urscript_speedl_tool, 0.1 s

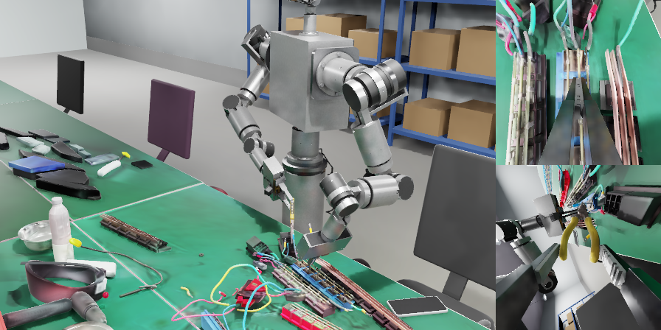R 138 742 1673, 44 42 -79, 3 88 48, 46. L 190 845 1463, -24 84 48, 89 0 45, 0. Camera 899, 0 34 94, 100 0 0

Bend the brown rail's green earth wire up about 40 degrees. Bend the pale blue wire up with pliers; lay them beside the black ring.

speedl(in_tool([-0.010, -0.019, -0.049, 0.00, 0.00, 0.00]), a=5) # right
rq_move(251) # right
speedl(in_tool([-0.002, -0.018, -0.039, 0.00, 0.00, 0.00]), a=5) # left
rq_move(255) # left
